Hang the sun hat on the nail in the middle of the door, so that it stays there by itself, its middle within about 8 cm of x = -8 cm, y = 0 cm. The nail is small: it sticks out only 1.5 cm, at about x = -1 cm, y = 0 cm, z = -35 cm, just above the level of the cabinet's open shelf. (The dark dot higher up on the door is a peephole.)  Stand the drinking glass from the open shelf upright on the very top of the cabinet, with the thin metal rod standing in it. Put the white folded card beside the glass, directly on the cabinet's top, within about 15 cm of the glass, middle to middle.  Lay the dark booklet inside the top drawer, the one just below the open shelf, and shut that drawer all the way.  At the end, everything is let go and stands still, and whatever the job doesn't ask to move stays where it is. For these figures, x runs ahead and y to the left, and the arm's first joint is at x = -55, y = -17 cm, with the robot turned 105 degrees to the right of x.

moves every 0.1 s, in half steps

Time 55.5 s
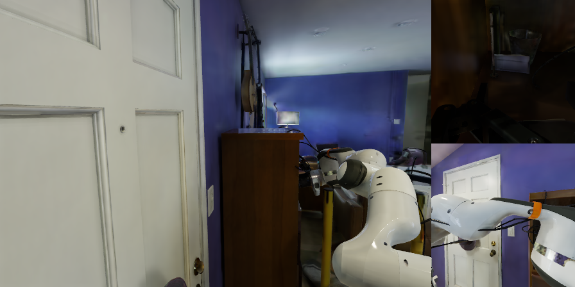C508 R580606568403521514514500599088e629565443

R506522519
R512526517
R517526516
R519526516
R519524516
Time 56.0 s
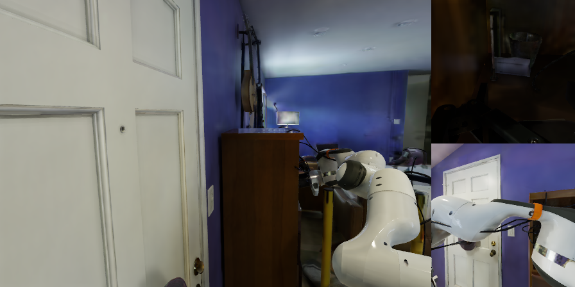C508 R579605568403520514514499599088e628566443

R519526516
R517524514
R511520509
R506512505
R502504502
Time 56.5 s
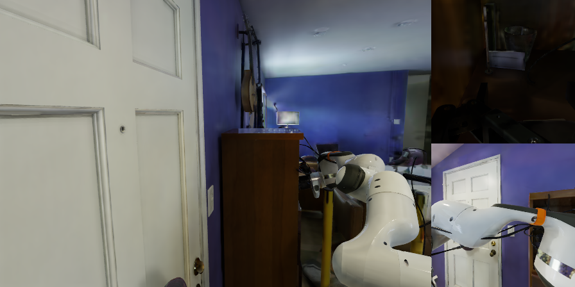C508 R581609570403520515515499599088e629570445

hold
hold
R500500496
R503504494
R503504494
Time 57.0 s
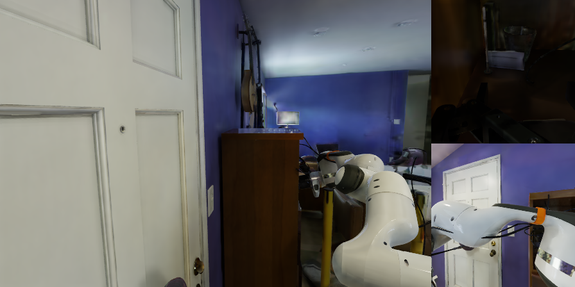C508 R581608571403520515515499599088e628570445

R500502496
R500500496
R500500496
R500498496
R483484492498494502468
R465470487496488504468
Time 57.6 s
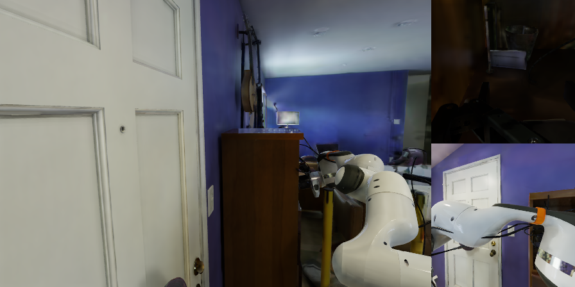C508 R580609570403521514514500599085e628570445

R453462487496486504471
R448458493498488504481
R450460495497490506491
R454464496497490506500
R452460493497488508500
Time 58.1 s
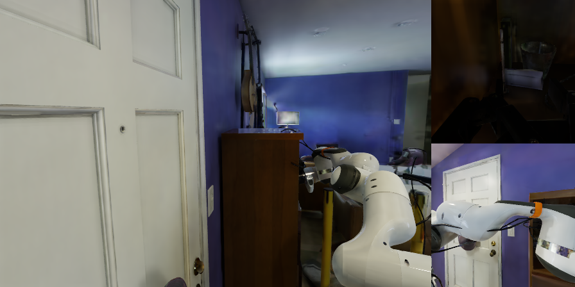C508 R571601566402519504505504600055e625570446

R446456493497486508500
R460466500497490508500
R477482506499494506500
R493496511
R503500510
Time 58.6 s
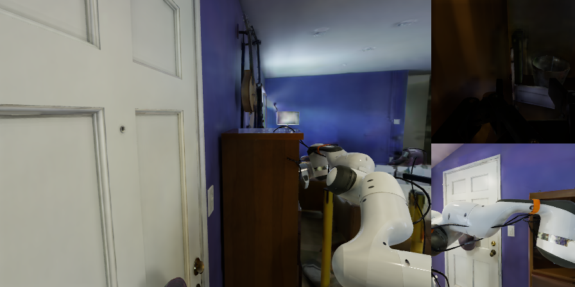C508 R564596564402518498499506600055e622571448

R505502511
R503500510
R501498508
R499498506
R500498504
